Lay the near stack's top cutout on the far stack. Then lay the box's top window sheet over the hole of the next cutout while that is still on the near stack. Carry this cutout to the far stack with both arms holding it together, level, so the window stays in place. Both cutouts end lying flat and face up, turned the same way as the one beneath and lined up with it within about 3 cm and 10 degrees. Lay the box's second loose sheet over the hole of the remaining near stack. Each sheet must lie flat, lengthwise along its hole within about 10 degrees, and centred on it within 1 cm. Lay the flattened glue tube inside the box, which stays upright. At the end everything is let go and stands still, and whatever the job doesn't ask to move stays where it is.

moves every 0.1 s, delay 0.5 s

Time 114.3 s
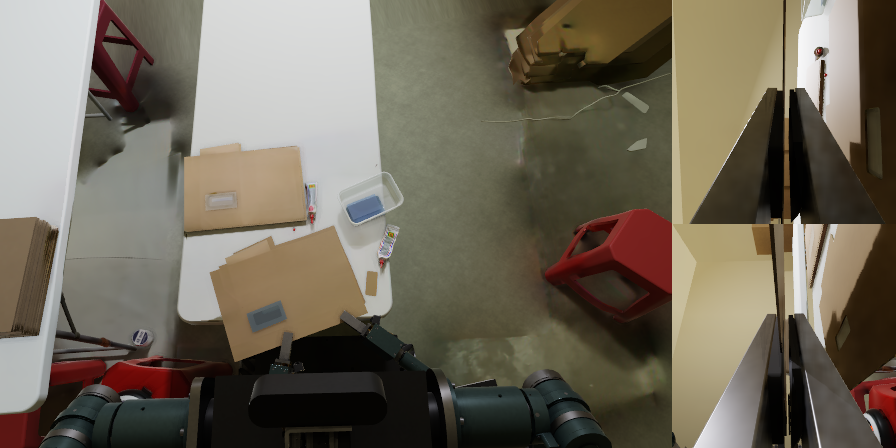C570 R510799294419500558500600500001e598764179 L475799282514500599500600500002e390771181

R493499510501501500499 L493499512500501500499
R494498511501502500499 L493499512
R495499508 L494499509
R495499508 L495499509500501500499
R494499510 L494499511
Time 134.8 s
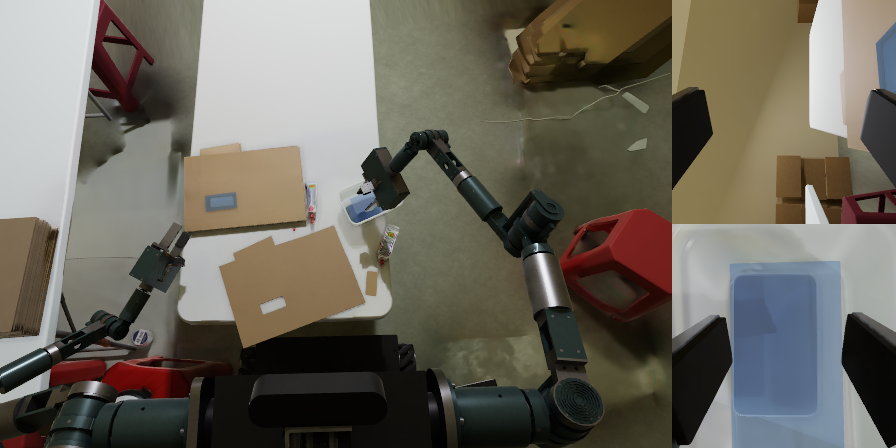C570 R528808378461591483461501592051e603725321 L404786348543499590500600501070e321736236

R500486500
R500487501
R500486501
R500486500501500501500
R500486500
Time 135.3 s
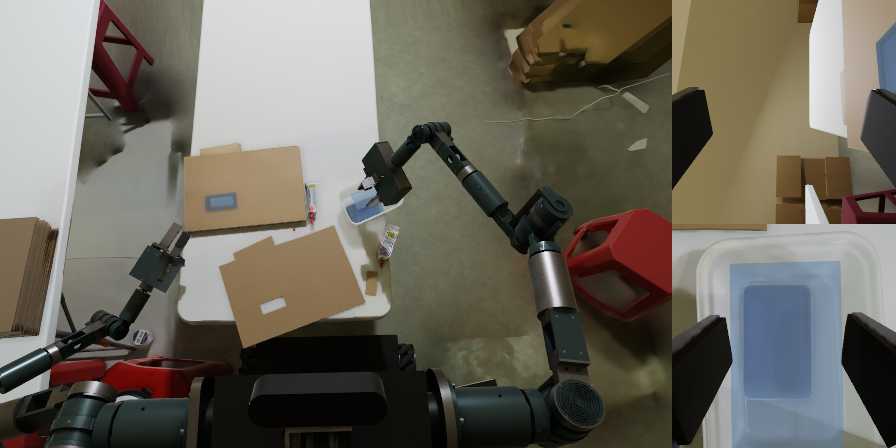C570 R528801378461591483461501592051e606722322 L404786348543499590500600501070e321736236

R501486501
R500486501
R500492500
hold
hold
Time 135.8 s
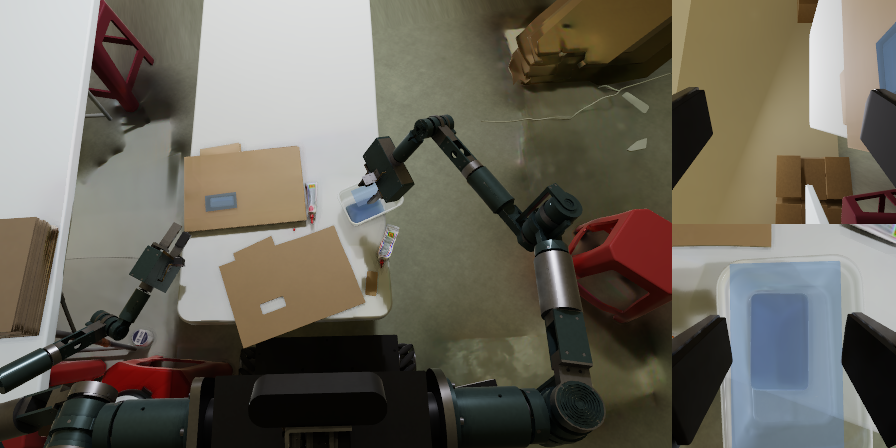C570 R528794377461591483461500592051e608718323 L404786348543499590500600501070e321736236

hold
hold
R495504496e497502500
R482514485499500497500e490508500
R465525470498499495500e479515499
